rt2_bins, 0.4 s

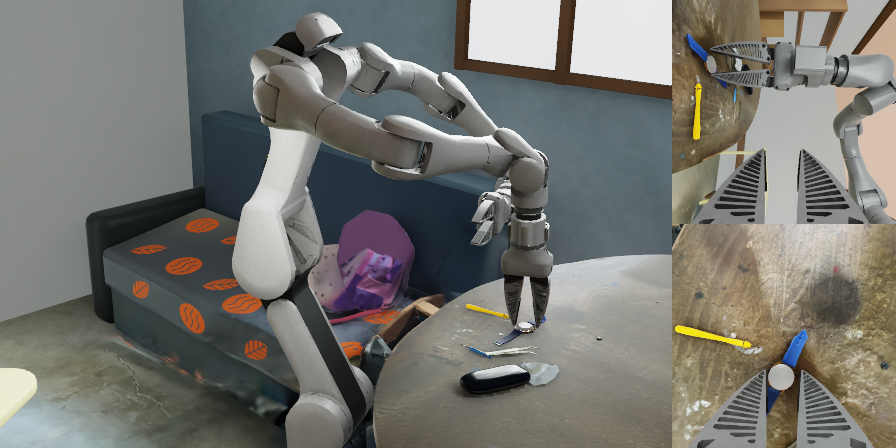R 512 -48 25, 4 8 -100, 100 3 4, 40. L 364 84 160, -4 -100 0, 0 0 100, 43. Camera 785 -1754 819, -36 87 -33, 92 39 0

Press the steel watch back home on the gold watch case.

0 128 128 132 128 128 128 170 128 128 128 128 128 128 162
